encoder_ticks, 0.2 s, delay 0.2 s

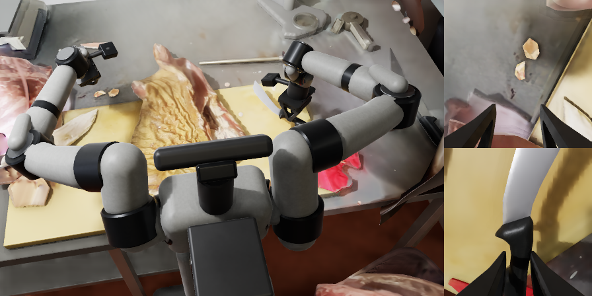R joints -69 62 -69 -103 42 71 -41, 396 -284 95, -5 4 -100, 69 -72 -7, 24. L joints -50 45 -37 -85 -11 37 -61, 613 296 131, 41 -7 -91, -86 -36 -36, 43. Camera -364 48 1040, 58 -9 -81, -16 -99 0
1259,2755,1267,874,2526,2859,1582,24,1475,2564,1631,1080,1928,2463,1360,43

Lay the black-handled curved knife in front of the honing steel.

1216,2666,1229,998,2297,2705,1409,0,1475,2564,1631,1080,1928,2463,1360,44
